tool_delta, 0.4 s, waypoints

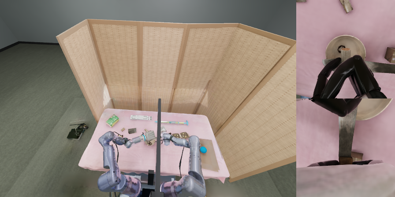R 171 1132 552, 8 96 -28, -25 29 92, 24, tips -8 96 112, -24 119 137, -28 80 91, -40 81 72, -56 80 65. L 37 1131 541, 0 100 0, 97 0 26, 20, tips 28 95 108, 52 117 129, 42 81 76, 52 80 59, 66 80 48. Camera 1233, 1 72 70, 100 -2 0

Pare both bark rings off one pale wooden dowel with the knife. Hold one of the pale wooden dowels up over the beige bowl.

R493535499486503501476t500500500 L498480487494500500480t500500501i500500500
